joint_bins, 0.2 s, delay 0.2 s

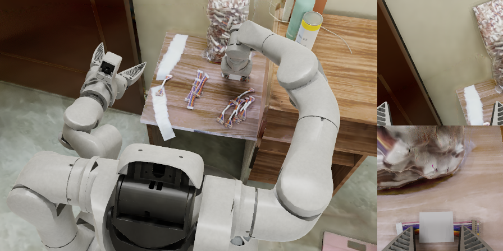R joints 20 -11 -126 -51 153 -30 -37, 693 -92 21, 37 -1 -93, -2 -100 0, 53. L joints 86 -3 22 -167 93 72 -70, 467 232 313, 93 1 -37, -11 -95 -30, 119. Camera -240 -88 1174, 51 9 -85, 18 -98 0

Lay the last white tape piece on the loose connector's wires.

132 125 128 121 130 129 125 115 128 128 128 128 128 128 128 252
